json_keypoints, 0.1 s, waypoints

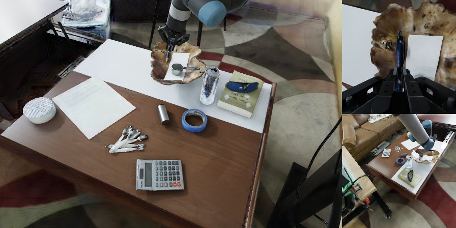R 818 -65 144, 24 -1 -97, -85 -48 -20, 7. Camera 337 610 691, 37 -53 -76, -81 -59 3
{"arm": {"points": [789.3, -64.4, 260.6, 829.2, -59.1, 146.7, 806.3, -71.8, 141.2]}}

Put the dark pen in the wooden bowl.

{"arm": {"points": [793.0, -69.5, 251.0, 830.2, -66.2, 136.5, 812.6, -75.0, 132.3]}}
